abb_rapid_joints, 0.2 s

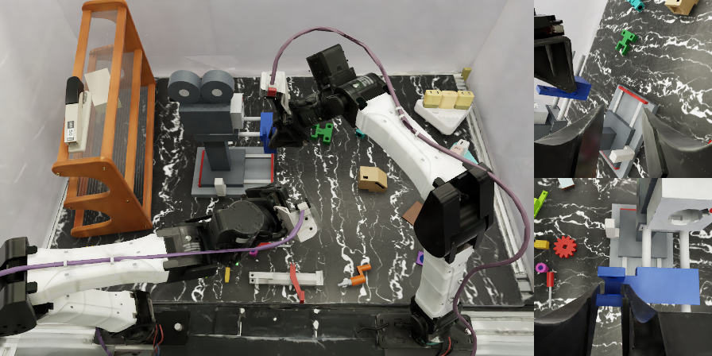R joints 30 107 104 -47 -48 -42, 343 19 238, 1 86 -52, 100 0 2, 20. L joints -71 66 47 1 -30 38, 212 2 231, 74 -61 -29, -59 -39 -70, 34. Camera -172 -4 921, 52 4 -85, 2 -100 -4
T_ROB_R: MoveAbsJ [30.0,107.5,104.4,-46.6,-47.6,-42.3], vmax, fine, tool0;
T_ROB_R: g_MoveTo 19.9;
T_ROB_L: MoveAbsJ [-70.8,66.0,46.5,1.0,-30.3,37.8], vmax, fine, tool0;
T_ROB_L: g_MoveTo 34.2;

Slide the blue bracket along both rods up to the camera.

T_ROB_R: MoveAbsJ [32.0,110.3,108.1,-45.4,-50.0,-41.0], vmax, fine, tool0;
T_ROB_R: g_MoveTo 0.0;
T_ROB_L: g_MoveTo 34.6;
